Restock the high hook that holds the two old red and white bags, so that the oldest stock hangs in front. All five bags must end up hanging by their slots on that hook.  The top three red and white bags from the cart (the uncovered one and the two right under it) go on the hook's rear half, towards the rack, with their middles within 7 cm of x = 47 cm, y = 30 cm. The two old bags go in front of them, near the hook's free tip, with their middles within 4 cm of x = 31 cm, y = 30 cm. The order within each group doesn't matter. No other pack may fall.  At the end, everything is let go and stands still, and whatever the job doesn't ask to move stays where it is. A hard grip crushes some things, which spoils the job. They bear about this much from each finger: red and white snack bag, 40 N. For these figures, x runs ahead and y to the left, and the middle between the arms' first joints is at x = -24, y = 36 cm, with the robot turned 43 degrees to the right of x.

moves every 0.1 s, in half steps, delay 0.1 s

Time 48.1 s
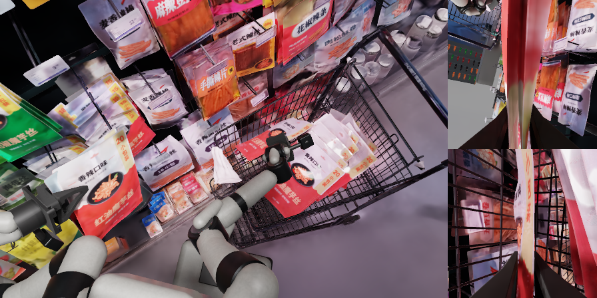C568 R516777361510573568535561429013e461710270 L401662294558552563420522556017e342697232

R508486508
R506490507
R504492507
R503492505
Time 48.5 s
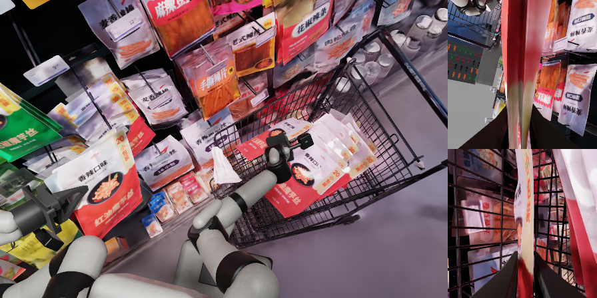C568 R515777361510572568535562429013e461709270 L401662294558552563420522556017e342697232

R504496501
hold
hold
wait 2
R513462495496492493500
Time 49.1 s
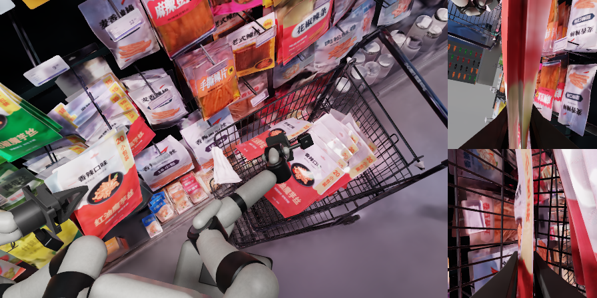C568 R515777361511572568535562429013e461709270 L401662294558552563420522556017e342697232

R522424489491486488500
R530400487491484486500
R526400490491484488500
R526404486491482486500
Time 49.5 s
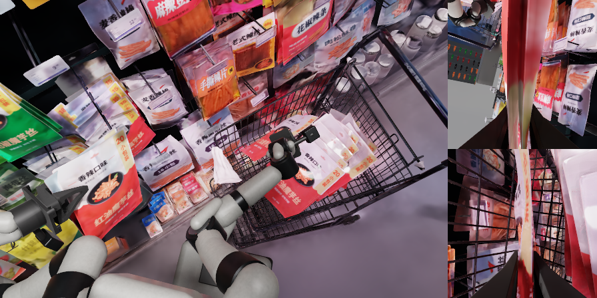C568 R519766359511575565545555430013e460709270 L401662294558552563420522556017e342697232

R532402487492480481500
R536412486499476478500
R533426484505472476500
R527444484509470475500
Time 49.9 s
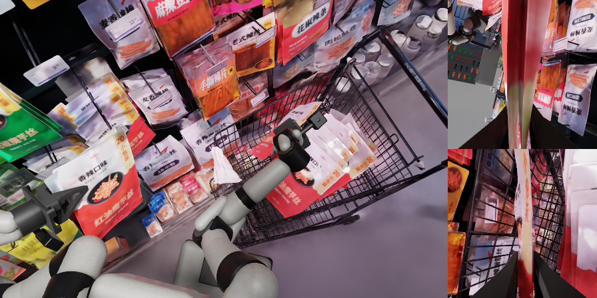C568 R522747357509576564560548436013e464710270 L401662294558552563420522556017e342697232

R523456482509470477500
R521458485512468479500
R523456484511470477500
R522452487511470477500
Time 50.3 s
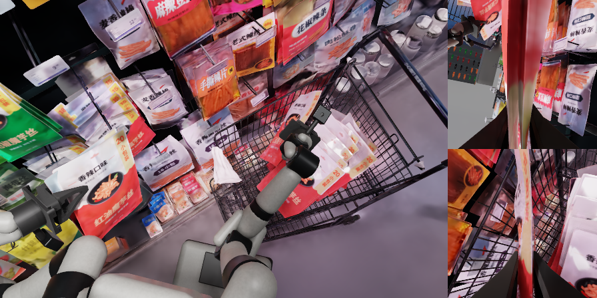C568 R526736356505569572579542454013e476719262 L401662294558552563420522556017e342697232

R518454488511468477500
R519452485514468478500
R517450484515470478500
R511448483520470481500
